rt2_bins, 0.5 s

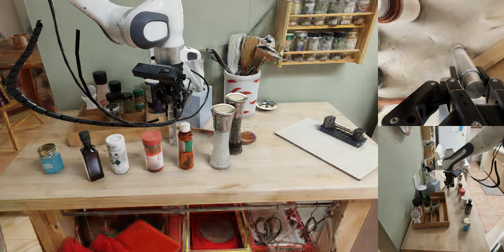R 605 27 118, -1 -1 -100, -33 94 0, 29. Camera 176 -568 494, 55 66 -50, 76 -65 -3

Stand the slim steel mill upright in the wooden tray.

0 128 128 128 127 128 128 255
